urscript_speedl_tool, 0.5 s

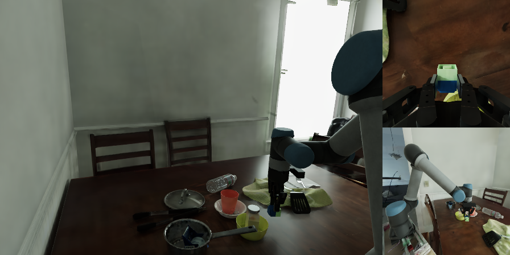R 339 496 853, 0 100 0, 3 0 -100, 29. Camera 593, 1 22 97, 100 -2 0

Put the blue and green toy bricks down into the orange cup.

speedl(in_tool([-0.215, -0.163, -0.115, 0.00, 0.00, 0.00]), a=5)
rq_move(255)
